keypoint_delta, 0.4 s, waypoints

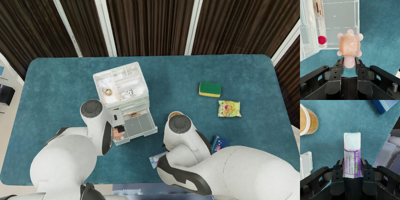R 73 1010 269, 0 100 -1, 41 0 -91, 32. L -207 1007 350, -2 100 8, 29 8 -95, 22. Camera 1129, -2 89 46, 100 2 0

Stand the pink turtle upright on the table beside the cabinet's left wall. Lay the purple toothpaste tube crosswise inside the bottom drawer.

R403444532507497495480501553 L380518489492499526505502485
